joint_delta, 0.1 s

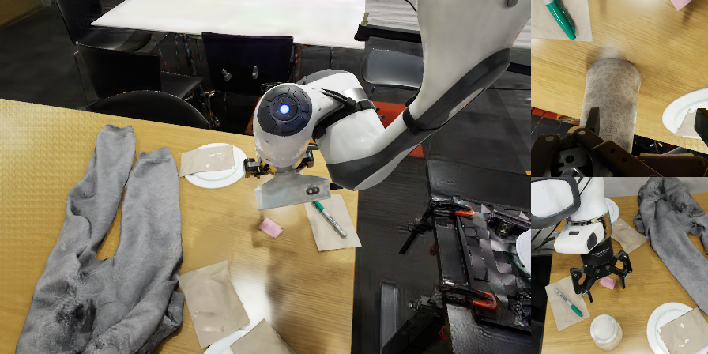R joints 30 31 -31 -126 -37 153 103, 571 -79 119, 11 -49 -86, 93 37 -9, 88. Camera 472 428 646, 17 -67 -73, -97 -24 -1

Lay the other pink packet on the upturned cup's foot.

R408477583472546552324462
